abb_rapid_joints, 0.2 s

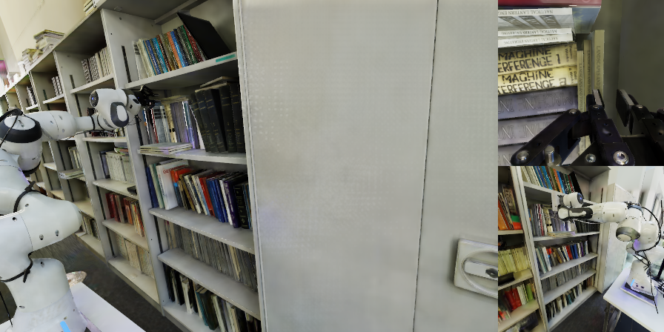R joints -91 -48 93 -83 43 178 97, 725 382 725, 99 10 0, 0 0 100, 22. Camera -116 -828 621, 78 58 -22, 58 -81 -9
MoveAbsJ [-90.9,-48.2,92.7,-82.9,43.2,177.6,96.7], vmax, fine, tool0;
g_MoveTo 22.2;

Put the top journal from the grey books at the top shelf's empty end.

MoveAbsJ [-88.5,-51.7,87.6,-87.0,43.8,176.5,99.6], vmax, fine, tool0;
